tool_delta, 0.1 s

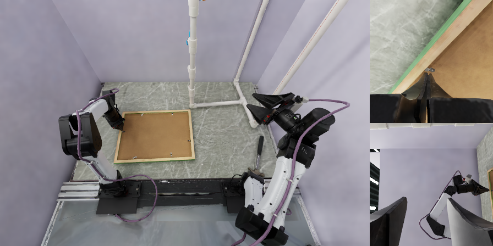R 256 433 358, -52 1 86, 0 100 -1, 52. L -358 809 451, -13 98 15, 77 0 64, 0. Camera 855, 2 86 52, 100 -2 0

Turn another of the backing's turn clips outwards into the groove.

R500500500500500500501 L497501496499501501500
